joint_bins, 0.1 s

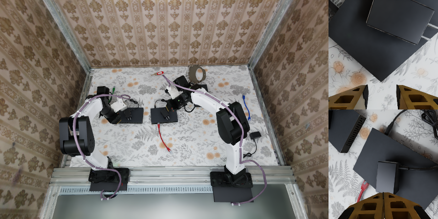R joints 31 115 88 -39 -25 3, 354 10 102, 7 55 -83, 60 -69 -41, 0. L joints 2 92 58 -47 7 49, 302 315 65, 15 -10 -98, -69 -72 -4, 31. Camera -161 -9 975, 50 5 -86, 4 -100 -3

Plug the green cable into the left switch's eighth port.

129 132 133 132 127 130 0 130 132 131 134 130 123 82
